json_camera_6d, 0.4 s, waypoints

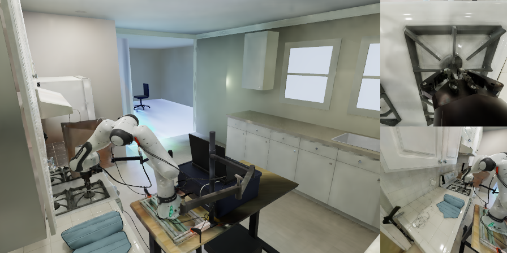R -715 457 1544, 0 96 28, 55 23 -80, 17. Camera 887, 0 -96 -28
{"arm": {"position": [-0.715, 0.457, 1.544], "rotation": [0.836, -0.156, 0.526, 0.549, 0.231, -0.803], "gripper": 0.017}}

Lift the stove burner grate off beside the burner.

{"arm": {"position": [-0.703, 0.416, 1.522], "rotation": [0.834, -0.160, 0.528, 0.552, 0.230, -0.802], "gripper": 0.026}}
